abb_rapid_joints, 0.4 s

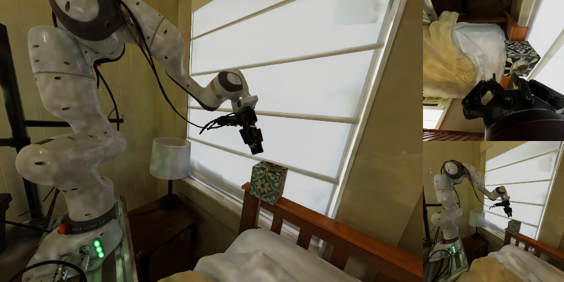R joints -39 -8 25 -122 -30 121 81, 514 -222 310, 3 -49 -87, 98 17 -6, 50. Camera 57 -511 450, 60 77 -22, 80 -60 8
MoveAbsJ [-39.0,-8.1,25.4,-122.1,-30.4,120.9,81.1], vmax, fine, tool0;
g_MoveTo 50.4;

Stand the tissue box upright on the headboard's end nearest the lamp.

MoveAbsJ [-39.1,-7.7,25.4,-121.8,-30.4,121.0,81.2], vmax, fine, tool0;
